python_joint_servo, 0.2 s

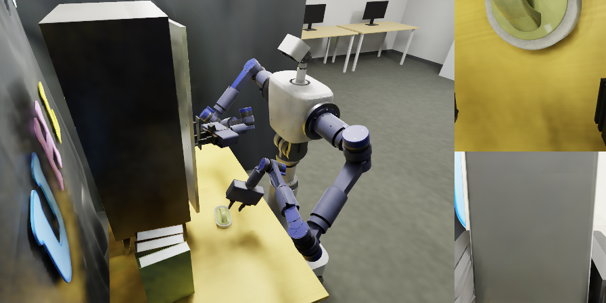R joints -42 101 19 -105 -42 74 60, 498 99 497, 93 34 17, 34 -94 0, 31. L joints 24 64 9 -127 -38 84 -1, 361 163 133, 37 -17 -91, -89 21 -40, 46. Camera 707 1007 1071, -28 -78 -56, -94 34 0
right.servo_j([-0.738, 1.771, 0.332, -1.826, -0.727, 1.292, 1.045])
right.gripper.move(0.031)
left.servo_j([0.415, 1.111, 0.154, -2.222, -0.664, 1.460, -0.016])
left.gripper.move(0.046)

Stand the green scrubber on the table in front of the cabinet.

right.servo_j([-0.733, 1.789, 0.337, -1.791, -0.740, 1.298, 1.046])
right.gripper.move(0.000)
left.servo_j([0.419, 1.110, 0.160, -2.221, -0.649, 1.452, -0.011])
